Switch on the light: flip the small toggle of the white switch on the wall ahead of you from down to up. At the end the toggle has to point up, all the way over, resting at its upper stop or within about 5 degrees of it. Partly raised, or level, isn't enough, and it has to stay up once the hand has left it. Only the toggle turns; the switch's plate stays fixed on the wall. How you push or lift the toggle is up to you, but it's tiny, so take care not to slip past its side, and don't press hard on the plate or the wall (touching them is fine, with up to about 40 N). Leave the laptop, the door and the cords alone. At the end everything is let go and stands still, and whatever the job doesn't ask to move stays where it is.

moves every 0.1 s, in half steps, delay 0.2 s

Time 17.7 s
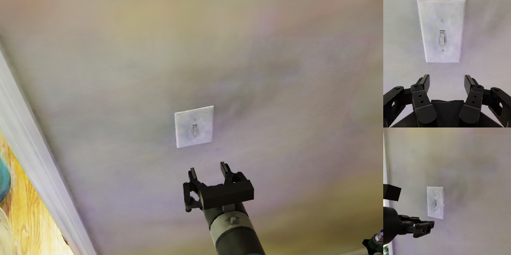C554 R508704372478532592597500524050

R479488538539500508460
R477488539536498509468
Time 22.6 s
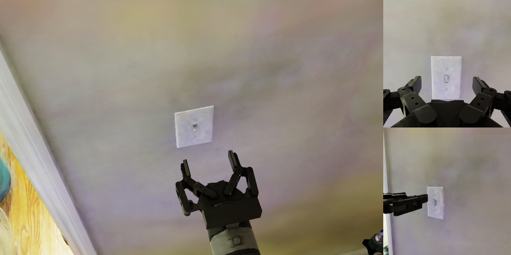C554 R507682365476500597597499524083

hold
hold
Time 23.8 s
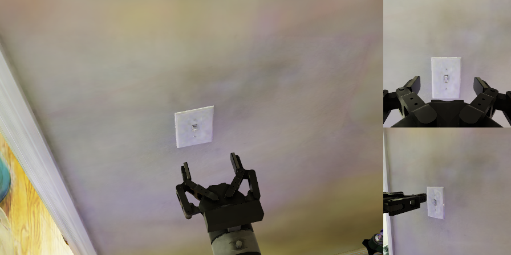C554 R508682364476500597597500524085

hold
hold
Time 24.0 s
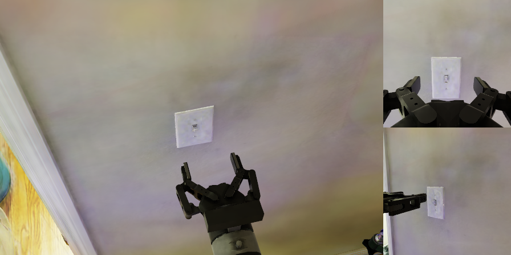C554 R508682364476500597597500524085

done
